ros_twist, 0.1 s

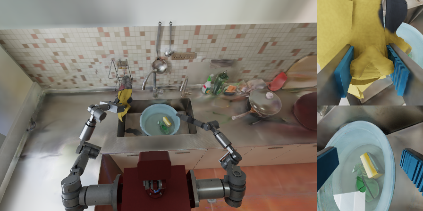R 603 -237 208, 67 44 -60, 0 -81 -59, 74. L 603 217 398, 55 -43 -72, -45 -87 18, 34. Camera -97 -2 1413, 56 -3 -83, -5 -100 1

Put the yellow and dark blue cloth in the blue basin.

right_twist: {linear: {x: 0.000, y: 0.000, z: 0.000}, angular: {x: 0.00, y: 0.00, z: 0.00}}
right_gripper: {position: 0.074}
left_twist: {linear: {x: 0.033, y: -0.104, z: -0.046}, angular: {x: 0.00, y: -0.01, z: -0.11}}
left_gripper: {position: 0.000}
